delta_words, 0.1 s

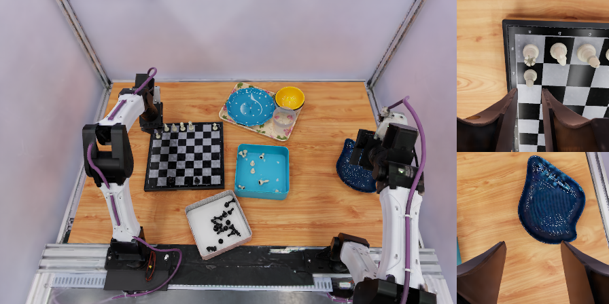R 387 737 417, 20 65 73, 97 0 -26, 60. L -285 896 624, -4 94 35, 100 2 6, 25. Camera 958, -1 86 51, 100 2 0

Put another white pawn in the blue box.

R close 1 L down 16 away 6 cw 2 tipright 1 open 1
